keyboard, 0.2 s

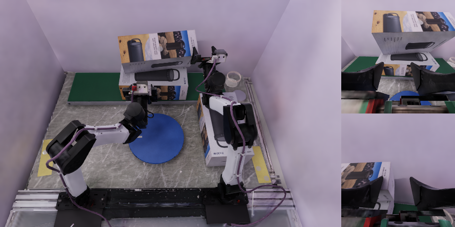R 181 614 767, -13 -51 85, 99 4 17, 85. L -98 705 608, -6 -17 98, 100 -2 6, 85. Camera 956, 4 83 55, 100 -5 0

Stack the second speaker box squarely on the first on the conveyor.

R> r1 x1 L> d28 r7 w26 q3
